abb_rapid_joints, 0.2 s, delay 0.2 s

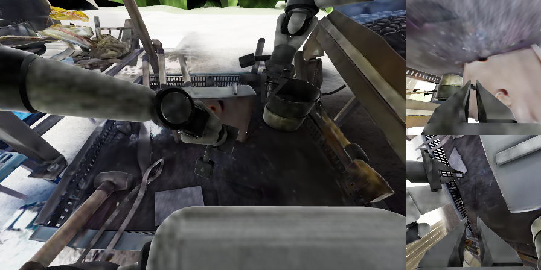R joints -112 28 -99 -69 52 48 -98, 432 -120 739, -47 26 -84, 76 -36 -53, 20. L joints -96 57 -99 -137 -65 -14 -41, 361 6 638, 51 -28 -81, 43 90 -3, 11. Torso joints 257. Base. Camera 66 60 977, 68 1 -73, 1 -100 -1
T_ROB_R: MoveAbsJ [-111.5,27.5,-99.2,-69.3,51.9,48.3,-97.8], vmax, fine, tool0;
T_ROB_R: g_MoveTo 19.6;
T_ROB_L: MoveAbsJ [-96.5,57.3,-99.4,-137.2,-64.7,-14.2,-41.0], vmax, fine, tool0;
T_ROB_L: g_MoveTo 10.5;
Set_torso [256.5];
Set_base [0.0,0.0,0.0];

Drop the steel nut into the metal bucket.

T_ROB_R: MoveAbsJ [-112.5,24.3,-102.4,-71.7,59.6,51.3,-98.2], vmax, fine, tool0;
T_ROB_R: g_MoveTo 14.5;
T_ROB_L: MoveAbsJ [-101.7,54.8,-102.9,-141.0,-66.9,-6.4,-42.0], vmax, fine, tool0;
T_ROB_L: g_MoveTo 0.0;
Set_base [-0.1,0.1,0.0];
